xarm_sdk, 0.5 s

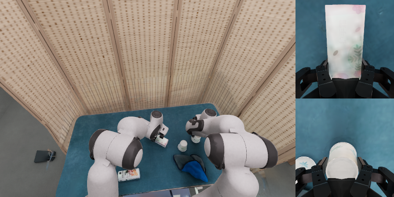R 463 -349 89, 3 1 -100, 3 -100 -1, 57. L 481 -18 63, 0 0 -100, -83 56 0, 54. Camera -45 49 1141, 66 -2 -75, -6 -100 -3
right.set_servo_cartesian([462.5, -348.6, 89.3, -179.5, -1.8, 1.7])
right.set_gripper_position(572)
left.set_servo_cartesian([481.1, -18.2, 63.1, 179.9, 0.1, -124.1])
left.set_gripper_position(541)

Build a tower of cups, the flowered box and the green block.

right.set_servo_cartesian([453.2, -349.3, 97.0, -179.9, 0.2, 0.9])
right.set_gripper_position(570)
left.set_servo_cartesian([483.0, -20.3, 62.0, 180.1, 0.0, -124.2])
left.set_gripper_position(540)
